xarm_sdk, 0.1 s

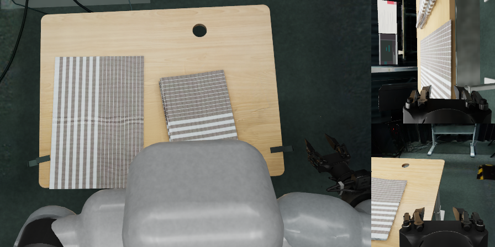R 231 -405 206, 75 20 -63, 20 -98 -7, 61. L 95 262 40, 95 -5 -32, -32 2 -95, 48. Camera 38 -21 1502, 20 -1 -98, -5 -100 0
right.set_servo_cartesian([231.0, -405.2, 205.7, -173.8, -50.4, 6.6])
right.set_gripper_position(578)
left.set_servo_cartesian([95.1, 261.6, 39.9, -108.6, -0.2, -93.3])
left.set_gripper_position(460)

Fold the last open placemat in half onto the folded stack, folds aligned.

right.set_servo_cartesian([231.2, -405.2, 205.8, -173.9, -50.4, 6.6])
right.set_gripper_position(574)
left.set_servo_cartesian([106.3, 258.3, 19.7, -107.0, -0.1, -92.8])
left.set_gripper_position(302)
